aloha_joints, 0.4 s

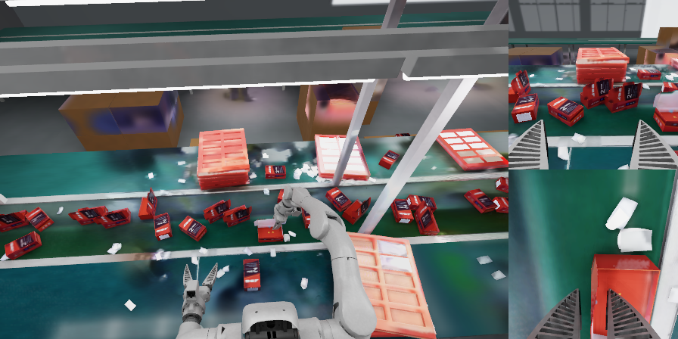R joints 46 -7 -155 -46 -102 3 -49, 635 -107 47, 7 24 -97, -100 1 -7, 36. L joints 127 -3 -9 -164 -6 18 -6, 343 256 231, 93 -1 -36, -1 -100 0, 119. Camera -107 34 1324, 68 -3 -73, -6 -100 -2
[2.224, -0.053, -0.151, -2.868, -0.096, 0.310, -0.109, 0.99, 0.803, -0.125, -2.704, -0.797, -1.782, 0.059, -0.849, 0.30]

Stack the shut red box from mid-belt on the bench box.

[2.224, -0.053, -0.151, -2.868, -0.096, 0.310, -0.109, 0.99, 0.831, -0.134, -2.707, -0.820, -1.781, 0.061, -0.858, 0.33]
